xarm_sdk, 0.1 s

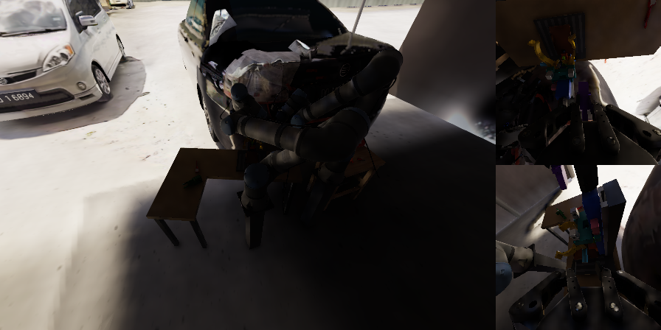R 365 12 740, -2 64 -76, 88 -36 -33, 42. L 404 179 862, 54 -22 -81, 45 89 6, 21. Camera -509 482 1448, 66 -24 -71, -35 -94 0
right.set_servo_cartesian([364.8, 12.3, 740.1, -157.0, -33.8, 54.5])
right.set_gripper_position(410)
left.set_servo_cartesian([404.4, 179.1, 862.2, 175.8, 35.4, 151.0])
left.set_gripper_position(200)

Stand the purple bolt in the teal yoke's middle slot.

right.set_servo_cartesian([364.6, 12.4, 740.1, -156.9, -33.8, 54.5])
right.set_gripper_position(412)
left.set_servo_cartesian([400.8, 164.6, 853.8, 176.5, 37.8, 151.8])
left.set_gripper_position(3)
